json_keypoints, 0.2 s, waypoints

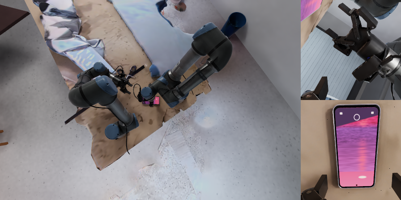R 80 -91 73, -7 -13 -99, 86 -51 1, 88. L 225 32 167, -89 -46 6, 31 -49 82, 87. Camera -56 13 1163, 13 -8 -99, -50 -87 0
{"right": {"points": [88.1, -75.4, 191.2, 33.5, -63.8, 72.1, 126.0, -118.8, 72.9]}, "left": {"points": [331.0, 87.3, 159.9, 241.3, 5.7, 210.6, 208.2, 58.1, 123.2]}}

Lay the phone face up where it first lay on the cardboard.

{"right": {"points": [87.7, -74.2, 196.3, 33.1, -62.5, 77.3, 125.6, -117.5, 78.0]}, "left": {"points": [330.7, 87.3, 160.1, 241.1, 5.6, 210.9, 207.9, 58.2, 123.1]}}
